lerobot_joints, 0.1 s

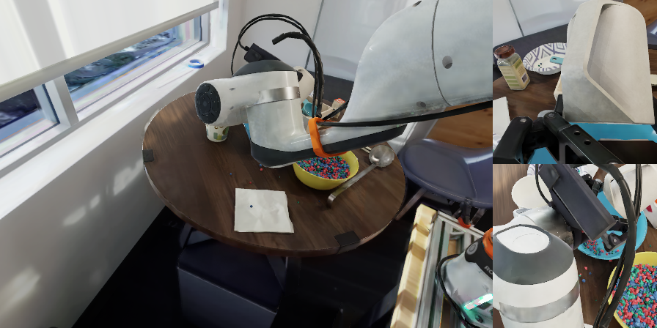R joints -111 -43 119 -108 -34 110 -49, 586 -56 136, -2 -95 -30, -98 7 -18, 79. Camera 317 584 471, 38 -66 -65, -81 -57 12
{"j1.pos": -110.6, "j2.pos": -43.5, "j3.pos": 119.0, "j4.pos": -108.2, "j5.pos": -34.4, "j6.pos": 110.2, "j7.pos": -49.2, "grip.pos": 89}

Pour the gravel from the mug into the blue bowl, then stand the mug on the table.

{"j1.pos": -112.3, "j2.pos": -45.0, "j3.pos": 120.4, "j4.pos": -106.5, "j5.pos": -32.8, "j6.pos": 109.9, "j7.pos": -49.5, "grip.pos": 43}
